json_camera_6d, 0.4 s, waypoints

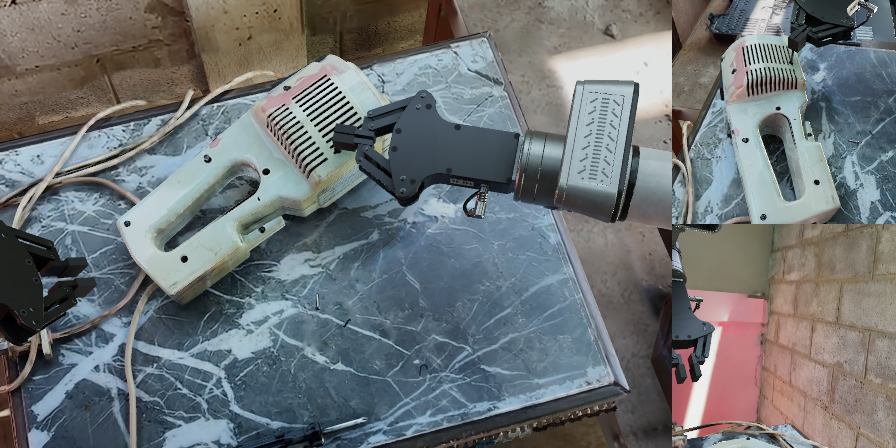R 7 -69 749, -97 -17 19, 22 -94 26, 3. L -193 40 697, 60 0 80, 44 83 -34, 13. Camera 790, 0 -38 -93
{"right": {"position": [0.007, -0.069, 0.749], "rotation": [-0.138, -0.293, -0.946, 0.217, -0.941, 0.259], "gripper": 0.003}, "left": {"position": [-0.193, 0.040, 0.697], "rotation": [0.668, -0.553, -0.498, 0.440, 0.833, -0.335], "gripper": 0.013}}

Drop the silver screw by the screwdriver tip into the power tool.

{"right": {"position": [0.006, -0.067, 0.755], "rotation": [-0.134, -0.295, -0.946, 0.217, -0.940, 0.262], "gripper": 0.000}, "left": {"position": [-0.193, 0.039, 0.697], "rotation": [0.669, -0.552, -0.498, 0.440, 0.834, -0.334], "gripper": 0.012}}
